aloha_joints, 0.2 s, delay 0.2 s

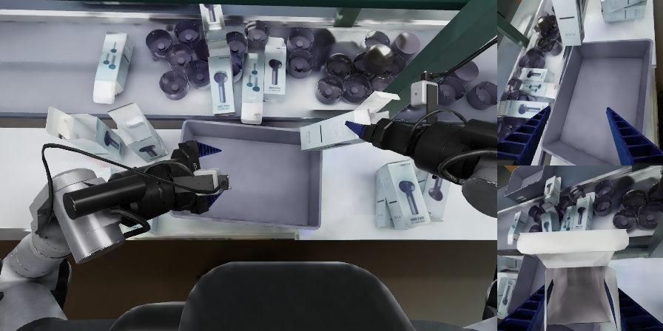R joints -13 -66 -15 -127 -80 73 -54, 411 -253 305, 61 41 -68, 12 -90 -43, 69. L joints -22 45 -7 -148 63 81 116, 314 53 282, 38 -67 -64, -91 -15 -38, 77. Camera 167 11 884, 25 -3 -97, 0 -100 3
[-0.378, 0.789, -0.118, -2.582, 1.101, 1.420, 2.021, 0.75, -0.228, -1.146, -0.259, -2.215, -1.398, 1.269, -0.943, 0.67]

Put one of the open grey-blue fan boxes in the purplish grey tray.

[-0.378, 0.789, -0.118, -2.582, 1.101, 1.420, 2.021, 0.74, -0.163, -1.022, -0.273, -2.299, -1.422, 1.179, -0.966, 0.64]
